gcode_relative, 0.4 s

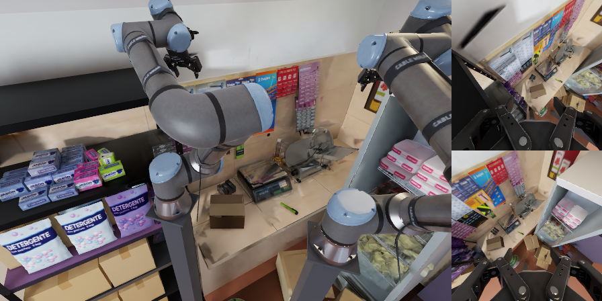R 370 -365 426, 49 1 -87, 0 -100 -1, 88. L 369 364 406, 46 -1 -89, 1 -100 2, 88. Camera -538 -82 748, 77 23 -60, 29 -96 0

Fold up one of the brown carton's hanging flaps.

T1 G91 G1 X39.1 Y27.7 Z-1.2 A0.1 B1.1 C5.0 S87.6
